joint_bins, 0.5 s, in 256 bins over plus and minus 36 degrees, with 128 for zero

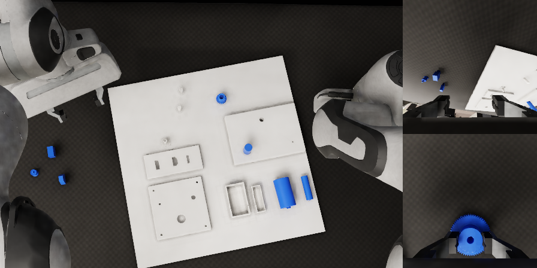R joints -3 34 -1 -123 1 157 44, 559 -291 25, 0 0 -100, -8 -100 0, 33. L joints 8 38 -3 -97 -10 101 30, 551 269 106, -52 -24 -82, 42 -91 0, 62. Camera 276 35 1121, 21 0 -98, 0 -100 0

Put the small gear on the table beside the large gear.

128 126 128 126 128 128 126 173 128 128 128 128 128 128 128 204
